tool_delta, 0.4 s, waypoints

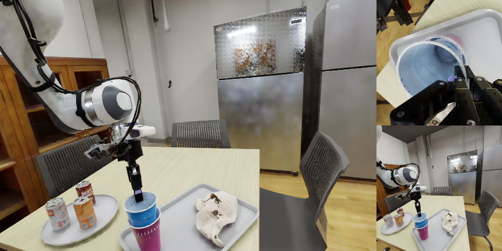R -184 328 501, 10 96 -25, -38 26 89, 6. Camera 490, -3 25 97, 99 11 0

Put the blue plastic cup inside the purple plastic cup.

R495501512502498501501
